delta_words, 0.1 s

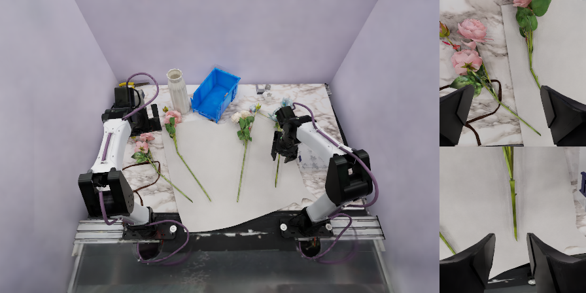R 265 884 440, 4 99 16, 97 -1 -23, 41. L -277 789 516, 7 84 55, 98 -17 14, 85. Camera 970, 1 87 49, 100 -1 0

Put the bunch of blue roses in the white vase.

R right 2 down 10 away 5 ccw 1 close 1 L right 0
